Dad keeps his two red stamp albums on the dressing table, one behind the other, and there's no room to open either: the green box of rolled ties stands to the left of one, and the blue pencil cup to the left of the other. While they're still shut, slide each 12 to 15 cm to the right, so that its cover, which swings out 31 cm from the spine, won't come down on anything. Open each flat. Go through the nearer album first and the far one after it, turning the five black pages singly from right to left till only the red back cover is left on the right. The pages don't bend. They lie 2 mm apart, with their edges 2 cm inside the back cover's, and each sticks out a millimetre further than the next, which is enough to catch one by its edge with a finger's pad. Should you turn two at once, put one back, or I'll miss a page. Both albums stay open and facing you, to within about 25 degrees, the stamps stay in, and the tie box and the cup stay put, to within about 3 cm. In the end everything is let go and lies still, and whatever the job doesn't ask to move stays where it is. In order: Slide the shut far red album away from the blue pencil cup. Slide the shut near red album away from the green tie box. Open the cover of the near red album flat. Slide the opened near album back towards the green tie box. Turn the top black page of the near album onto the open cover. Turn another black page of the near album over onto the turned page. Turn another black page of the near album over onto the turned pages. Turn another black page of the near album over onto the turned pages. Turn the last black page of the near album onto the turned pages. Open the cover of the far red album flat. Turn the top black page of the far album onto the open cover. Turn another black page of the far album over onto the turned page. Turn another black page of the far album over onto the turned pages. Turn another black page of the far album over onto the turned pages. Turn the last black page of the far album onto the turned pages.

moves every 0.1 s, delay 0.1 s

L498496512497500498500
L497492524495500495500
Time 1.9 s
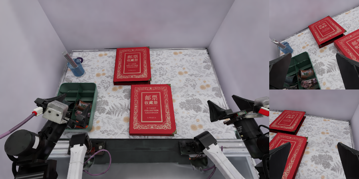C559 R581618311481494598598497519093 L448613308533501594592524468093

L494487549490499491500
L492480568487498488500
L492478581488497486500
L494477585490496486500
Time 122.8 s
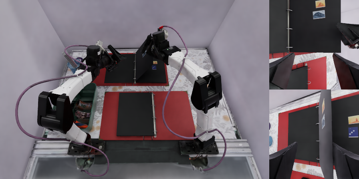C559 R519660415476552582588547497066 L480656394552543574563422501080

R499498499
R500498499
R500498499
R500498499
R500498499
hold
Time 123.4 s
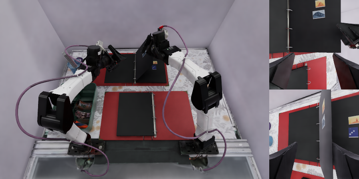C559 R518659415476551582588547497066 L480656394552543574563422501080

hold
hold
hold
hold
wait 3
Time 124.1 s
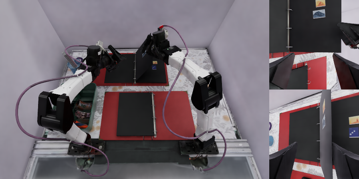C559 R518658415475551582588547497066 L480656394552544574563422502080

R500502499
hold
R493498500500500503500 L497500502
R487495501500501505500 L494500502501502500500
R472488504502503511490 L495500502
R458484505502504516490 L496500501
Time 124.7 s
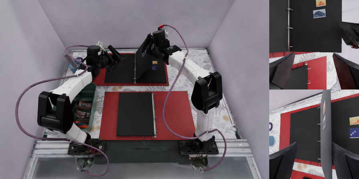C559 R517656415474550583587548498064 L479656394552544574563422502080

R445490508501504518492
R440500514499504518500
R440515517497504516500
R442526516495505513500
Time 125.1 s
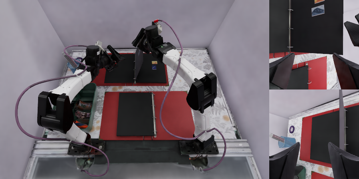C559 R501645416466539585578563502056 L479656394552544573563422502080

R450530513495505510500
R455528510495505507500
R473528506495505504500
R488527506495505501500 L501498501
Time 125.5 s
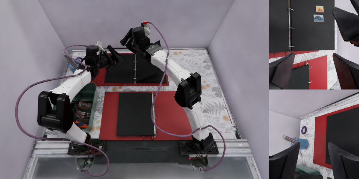C559 R484645418461535585570571503056 L479656394553544573563422501080

R500529506495505499500 L501498501
R502528507495505499500 L500498501
R501528507495504498500 L492506501497503502500
R501528507495504498500 L483514502495506504500
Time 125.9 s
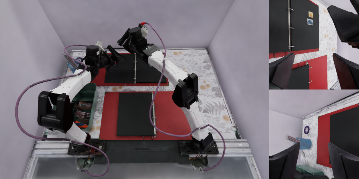C559 R482646418461535585569573502056 L479656394554544572563422500080

R513524505496503498500 L470530502489511509500
R526516503497502498500 L462547498484515514500
R551508500496500497500 L464559493480519517500
R572490498498499497500 L468566487478521519500
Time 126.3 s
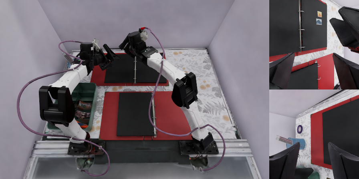C559 R485658418465543583572569494056 L468662399554552566569428500080

R579485495497495493509 L474571481477521519500
R575492491495490487509 L475573479476520519500
R564516485489485481515 L476568478479517517500
R557549477481482474509 L476562479482513516500
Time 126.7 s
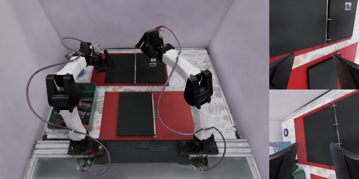C559 R511658421472551581577563487065 L459682401552572546581442499080

R557568472475482471514 L470548480486508516500
R557574472473482470508 L464534484490505516500
R561576475473483470513 L465525496494503515500
R564575477473483470509 L468522505496501514500
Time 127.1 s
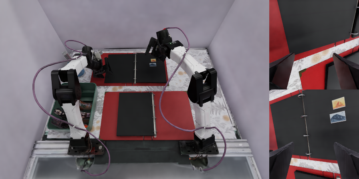C559 R529674416479573566591538487080 L451696398545583533588453497080

R555567477476484474511 L479522502496501511500
R545558480480486478505 L489523494494501507500
R527551483487489485500 L495519488494500504500
R512546488492492490500 L497516489494500503500
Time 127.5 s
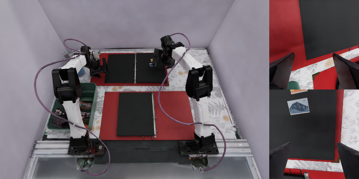C559 R545695412492589545599514491091 L445700402538586533592461496080

R502537492496494495500 L498517489495499502500
R497533496498496497500 L498519488495500502500
R497529498499497498500 L499520487495499502500
R497525498499497498500 L499521484494499502500
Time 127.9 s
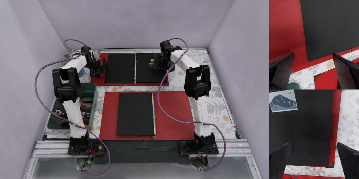C559 R547704410495591541599508494091 L445701403538586534592461495080

R497523497499497499500 L499522482494499502500
R496522496498497499500 L499521482494499501500
R496521494498497499500 L499521482494499501500
R495519494498497498500 L499520482495499501500
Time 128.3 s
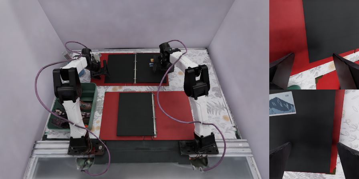C559 R546707411495590542599509494091 L445704401538586533592462495080

R492519492497497499500 L501519481494500501500
R490518490496497499500 L503519480494500500500
R486516490496497500500 L506519479493501499500
R483514489496497500500 L509520478492501498500
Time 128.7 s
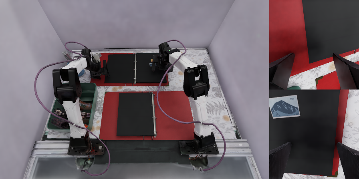C559 R545707412494589544599509495091 L445704401538586535592462495080

R484512490496497500500 L511520478492502497500
R485510490495497501500 L513520477491502496500
R484509490495496502500 L514520476491502496500
R483508490496496502500 L515520474490502496500
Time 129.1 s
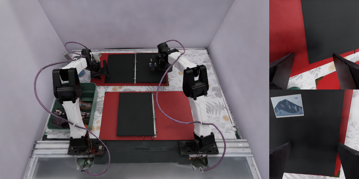C559 R544707412494590544600509496091 L445704402539585536592461494080

R483508490496496502500 L514520474490502496500
R483508490496496502500 L513521474489502497500
R483508490496496502500 L513521473489501497500
R484508491497496502500 L512521473489501497500
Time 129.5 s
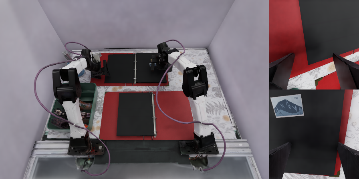C559 R544707412494590544600508496091 L446704402540584536591460493080

R484509491497496502500 L512521473489501498500
R484509490497496502500 L512521473489501498500
R484508491497497502500 L512521473489501498500
R485508491497497502500 L511521473489501498500
R486504489495496502500 L511521473489501498500
R487499488494496501500 L512521473489501498500
R487492490494496502500 L512521473489501498500
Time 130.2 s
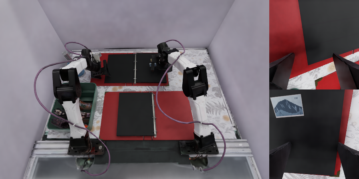C559 R543707412495590543600508495091 L446704402540584537591460493080

R487486492495496502500 L512521473489501498500
R486479496498497504500 L511521473489501498500
R485473499501497506500 L511521473488501498500
R482462503507498511500 L512521473489501498500
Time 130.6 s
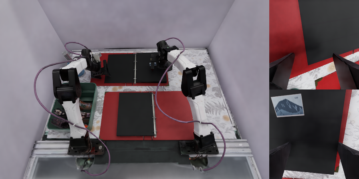C559 R543704412496591541600507496092 L446704402540584537591460493080

R479450507512499516500 L511521473489501498500
R476434509518501523500 L510521473489501498500
R474417510523502531500 L509521474489501499500
R473406511527505536500 L506521475489500500500
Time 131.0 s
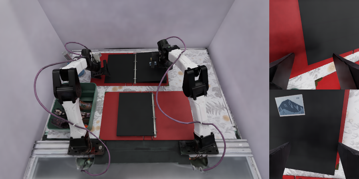C559 R543699412493589546599511495092 L446704402540584537591460493080

R473404511528507539500 L503521476489500501500
R470410510529510534500 L499521477489499502500
R468417509528512528500 L495521478489498503500
R460429508526511516482 L496507480489498501500
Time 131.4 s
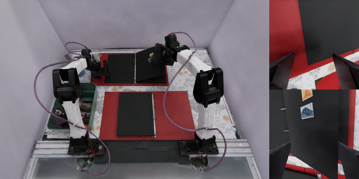C559 R537678413476572565592538492092 L446704402540584537591460493080

R454437507523511506482 L498494482489498499500
R457449506519507502478 L504474484490498494500
R466456506515505501490 L509456489493497490500
R489463512512505501493 L526442487500493484500
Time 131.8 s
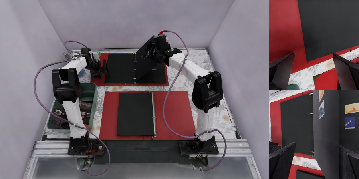C559 R518667410472559576589546497069 L446700402541584534591459494080

R506473516509506501500 L543432481505488479500
R515484516506507501500 L559420477511484475500
R515490514505506500500 L571409481519481473500
R514490513505505501500 L575408488523480472500
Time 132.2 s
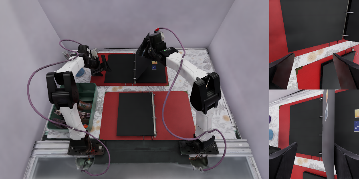C559 R514661411472555579589546499066 L454685398548576544584446501080

R514489512505505501500 L572415492523479472500
R512489511504504501500 L553434498517480476500
R509491508503503501500 L536450502513482481500
R504493504 L517470505507485487500
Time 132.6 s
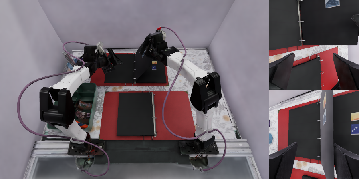C559 R517660413475553581589546497066 L476661393556551565570428496080

R499493501 L506485503503489492500
R498494500 L499493500501492495500
R498495499 L499497497500495497500
R498496499 L500499494499496497500
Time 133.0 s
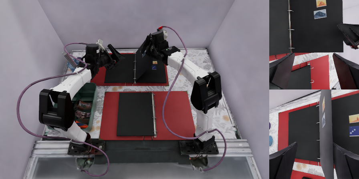C559 R518660414476552582588547496066 L478656396554544572564423498080

R499498498 L500499494499497498500
R499498498 L501498494499497498500
R499498498 L501496496
R499499498 L501497498
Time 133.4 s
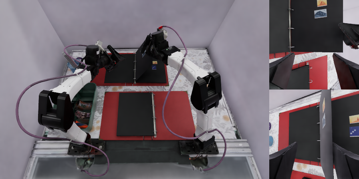C559 R517659414476552582588547496066 L478657394553544572563422501080

R499499498
R499499499 L500502500
R500499499 L500503500
L500503500
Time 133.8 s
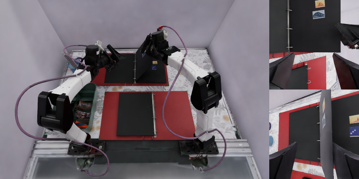C559 R517659414476552582588547496066 L479655394553543573562422501080

L500503500
R499499499 L500503500
L500503500
L500503500
L500502500
L500502500
L500502500
L500502500
L500502500
L500502500
L500502500
L500502500
R494496500501501502500 L499502500
R488492501501501505500 L498502500500501501500
R473485504503502511490 L498502500
R460480507504502516490 L498502501
R447484509503502517492 L498502501
R441494514501502517500 L498502501
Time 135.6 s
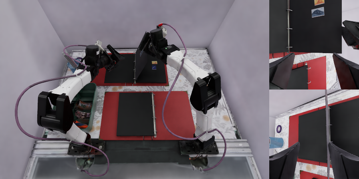C559 R511651415472545584583556498056 L479655394553543573562422501080

R439511515498502514500 L499502500
R442523514496503511500
R450529511496503507500
R457528508496504505500
